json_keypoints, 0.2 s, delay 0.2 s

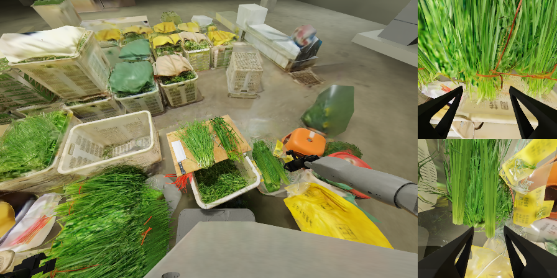R 463 -546 323, 22 8 -97, 37 -93 0, 57. L -75 862 353, -6 16 -99, -93 -36 0, 89. Base. Camera 162 59 1176, 54 -1 -84, 0 -100 1
{"right": {"points": [436.8, -555.3, 440.1, 448.6, -509.6, 323.2, 477.1, -581.5, 323.6]}, "left": {"points": [-67.8, 842.9, 470.9, -125.5, 842.2, 352.5, -24.1, 881.0, 352.6]}, "base": [0.0, 0.0, 0.000]}

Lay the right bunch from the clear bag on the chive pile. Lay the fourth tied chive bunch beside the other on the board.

{"right": {"points": [436.8, -555.4, 440.0, 448.3, -509.1, 323.1, 477.2, -582.2, 323.4]}, "left": {"points": [-73.4, 842.7, 469.1, -132.5, 842.7, 351.1, -29.7, 881.0, 350.6]}, "base": [0.0, 0.1, 0.000]}
